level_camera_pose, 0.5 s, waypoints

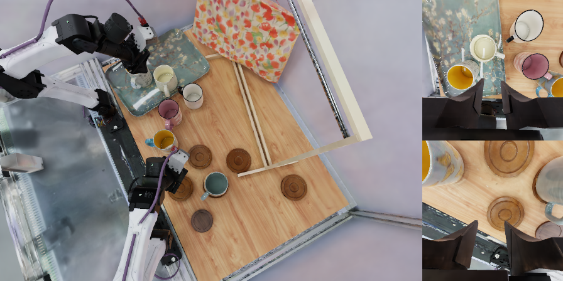R -147 823 50, 23 89 40, 85 2 -53, 51. L -244 688 445, 51 81 28, 47 1 -88, 35. Camera 931, 0 97 23, 100 0 0
R463706263523589540585502447051 L439672361551581528547501412035

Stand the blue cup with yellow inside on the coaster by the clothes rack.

R453686290526583549584505446034 L439672361551581528547501412034
